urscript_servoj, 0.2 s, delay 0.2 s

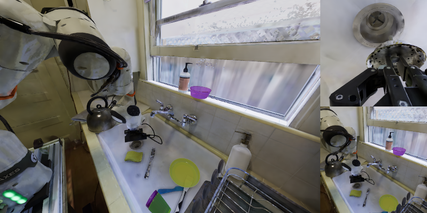R joints -27 54 37 -128 53 184 -124, 479 133 -79, 12 42 -90, -91 41 8, 16. Camera 239 -460 499, 58 67 -46, 76 -65 1
servoj([-0.4656, 0.9462, 0.6390, -2.2354, 0.9304, 3.2196, -2.1608])
rq_move(210)

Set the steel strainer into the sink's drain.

servoj([-0.6004, 1.1075, 0.7343, -2.1891, 0.8360, 3.3125, -2.2821])
rq_move(255)
